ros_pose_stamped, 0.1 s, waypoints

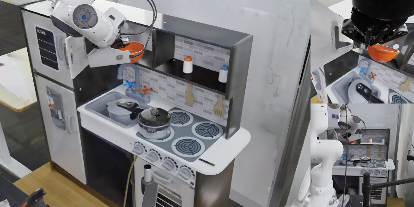R 674 -36 278, 72 37 -58, 55 -82 16, 9. Camera -218 -887 778, 68 52 -52, 60 -80 0
pose: {position: {x: 0.6744, y: -0.0363, z: 0.2782}, orientation: {x: -0.841, y: -0.291, z: -0.452, w: 0.064}}
gripper: {position: 0.0094}

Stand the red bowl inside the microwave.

pose: {position: {x: 0.7253, y: -0.0314, z: 0.2708}, orientation: {x: -0.836, y: -0.271, z: -0.475, w: 0.044}}
gripper: {position: 0.0000}
